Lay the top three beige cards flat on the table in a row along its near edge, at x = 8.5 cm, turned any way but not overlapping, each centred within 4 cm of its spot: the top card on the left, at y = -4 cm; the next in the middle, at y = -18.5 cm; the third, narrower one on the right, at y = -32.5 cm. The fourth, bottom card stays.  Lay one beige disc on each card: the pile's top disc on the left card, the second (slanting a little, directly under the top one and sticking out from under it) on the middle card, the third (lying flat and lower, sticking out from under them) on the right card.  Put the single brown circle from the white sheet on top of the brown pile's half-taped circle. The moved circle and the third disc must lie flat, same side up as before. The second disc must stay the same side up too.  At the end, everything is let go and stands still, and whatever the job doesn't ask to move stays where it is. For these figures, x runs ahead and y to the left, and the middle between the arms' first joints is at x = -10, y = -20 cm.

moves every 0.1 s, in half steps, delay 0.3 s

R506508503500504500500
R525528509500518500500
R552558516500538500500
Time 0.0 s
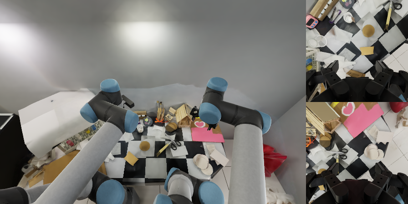C547 R568661360501600499574499433085 L455665362500600497572497431085

R578590517500558500500
R598616511500574500500
R610634499500588500500
R616646481500596502500
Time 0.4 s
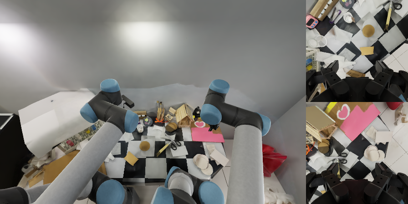C547 R576669362501600499560499420085 L455665363500600497572497431085

R613652463500602502500
R602652446500602502500
R584642433500600500500
R565628427500594500500
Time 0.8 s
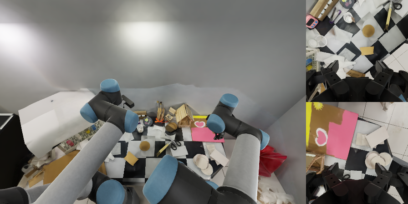C547 R597693360501600499507499400085 L455665363500600497572497431085

R547610425500586500500
R531590435500572502500
R518568447502554502500
R507542465500534502500
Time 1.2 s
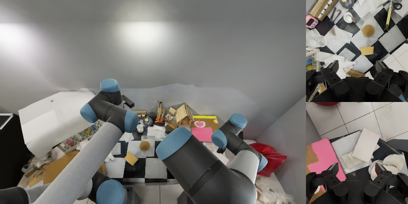C547 R611717348501600500449500414085 L455665363500600497572497431085

R499520482500516502500
R495508495
R494504497
R496504497
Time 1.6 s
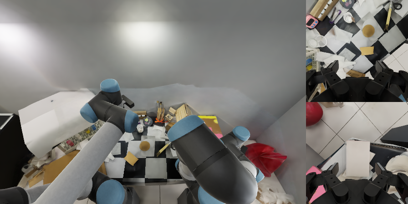C547 R614725341501600500428500430085 L455665363500600497572497431085

R496504497
R494504499
R496502499
hold
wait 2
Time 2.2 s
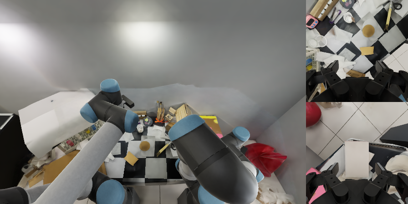C547 R613726341500600500428500430085 L455665363500600497572497431085

R500512498500498500493
R502524498500498500493
R502530498500498500494
R504528499
R502520498
R502516498
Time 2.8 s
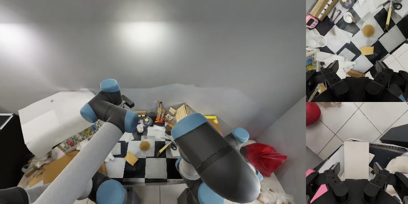C547 R614729341500600500429500430078 L455665363500600497572497431085

R500514500
R500514500
R500512500
R500506500
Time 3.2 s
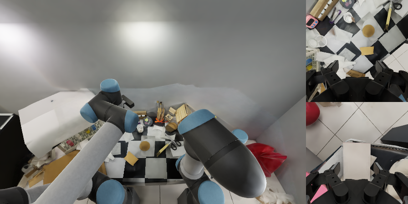C547 R614732341500600500429500430078 L455665363500600497572497431085

hold
hold
hold
hold
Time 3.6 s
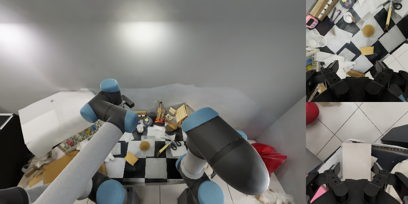C547 R614733341500600500429500430078 L455665363500600497572497431085

hold
R500500500500498500474
R500498500500498500474
R500498500500500500476
R500498500500500500489
R502496500500500500489
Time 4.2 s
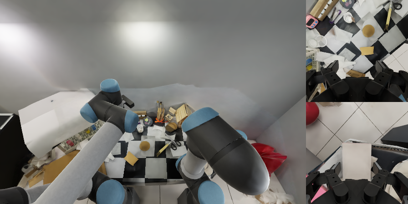C547 R614733341500600500429500429063 L455665363500600497572497431085

R502492500500500500489
R502480500
R502472500
R502464500
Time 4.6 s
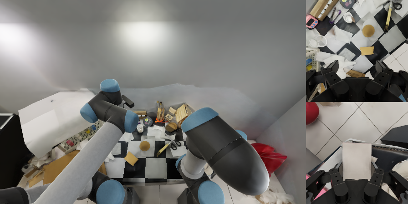C547 R614733341500600500429499429063 L455665363500600497572497431085

R502464500
R502472500
R504484501
R504496501
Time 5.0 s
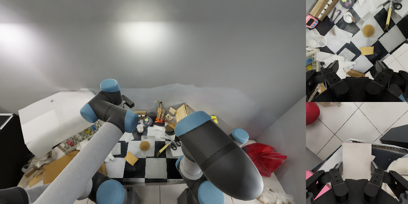C547 R613728341499600500429499429063 L455665363500600497572497431085

R504498501
hold
hold
hold
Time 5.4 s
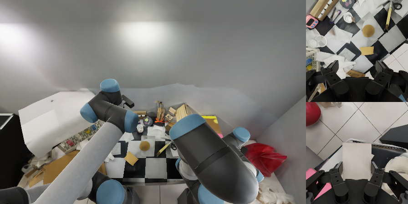C547 R614726341500600500429500429063 L455665363500600497572497431085

R497498504
R490498512500498500490
R477498522500494500490
R465500534500490500490
R451500544500488500490
R437502553500486500490
R422502558500484500490
R407502562500482500490
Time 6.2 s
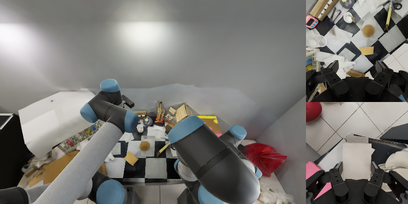C547 R608726346500600500433500426063 L455665363500600497572497431085

R392502563500480500490
R378502560500478500490
R365504554500476500490
R351504545500476500490
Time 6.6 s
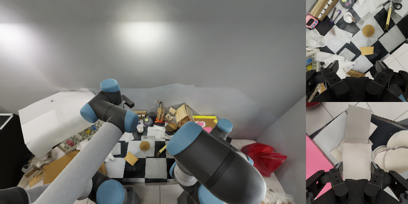C547 R592726357500600500441500419063 L455665362500600497572497431085

R341504533500476500490
R331504519500474500490
R324506503500474500490
R319506488500472500490
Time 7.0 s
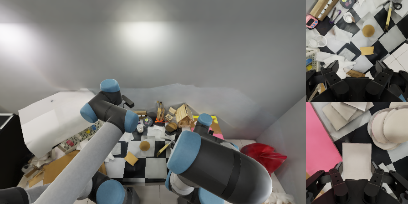C547 R566727365500600500454500411063 L455665362500600497572497431085

R320506472500474500490
R323506456500472500490
R328508439500474500490
R337508426500474500490
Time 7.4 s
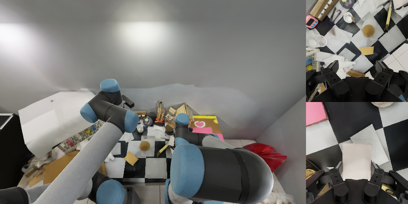C547 R534727364500600500470500405063 L455665362500600497572497431085

R348508414500476500490
R361508406500478500490
R376510401500478500490
R393508400500480500490
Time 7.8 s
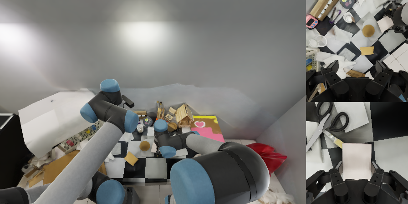C547 R505728351500600500486500401063 L455665362500600497572497431085

R407508403500482500490
R422506408500486500490
R438508419500488500490
R452506432500490500490
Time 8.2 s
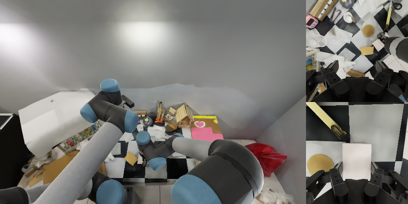C547 R484730333500600500499500400063 L455665362500600497572497431085

R467506449500492500490
R480502468
R490502486
R496502497
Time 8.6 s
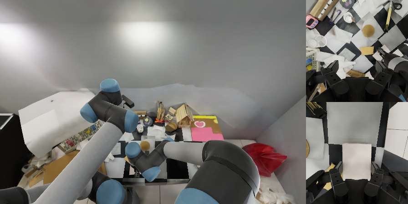C547 R475731321500600500506500400063 L455665362500600497572497431085

hold
hold
hold
R498508498
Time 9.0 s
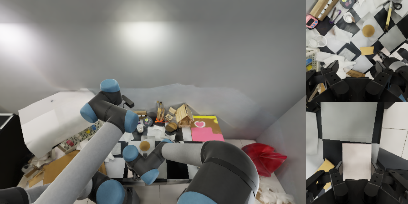C547 R474731319500600500507500400063 L455665362500600497572497431085

R498516500
R500522500
R500522500
R502520498
R502516498
R503512496
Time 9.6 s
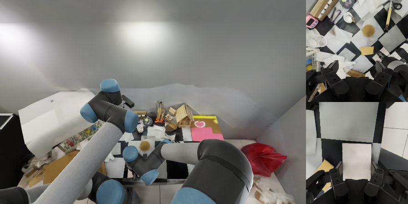C547 R473734319500600500507500400063 L455665362500600496572497431085

R503510496
R503506496498498498515
R503504496498498498515
R502500498500500498515
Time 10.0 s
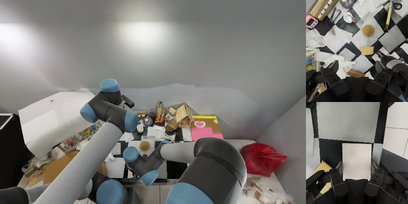C547 R473736319500600500507500400063 L455665362500600496572497431085

R502500498500500500506
R502496498
R500492498
R500480500
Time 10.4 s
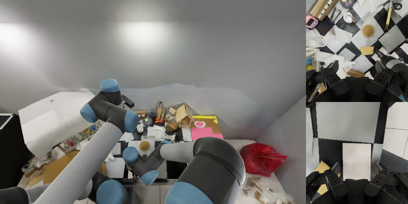C547 R473736319500600500507500400077 L455665362500600496572497431085

R500470502
R500464502
R500464502
R498474502
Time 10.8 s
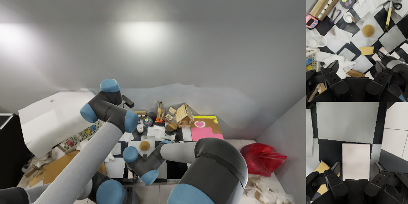C547 R473733319501600499508499400078 L455665362500600496572497431085

R498484502
R498494502
R500496502
R500496502
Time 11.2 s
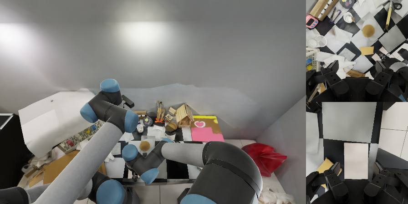C547 R473729319501600499508499400078 L455665362500600496572497431085

R500496502
hold
hold
hold
R501500504
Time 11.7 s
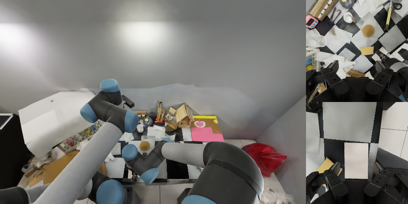C547 R473729319500600499507499400078 L455665362500600496572497431085

R509500516500504500500
R522498535500506500500
R536498556500510500500
R552498571500510500500
R566498582500514500500
R583498589500516500500
R598498594500520500500
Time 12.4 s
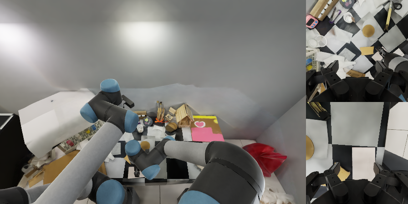C547 R479728328500600500502500400078 L455665362500600496572497431085

R614498597500520500500
R626496595500522500500
R642498588498522500500
R654498578498526500500
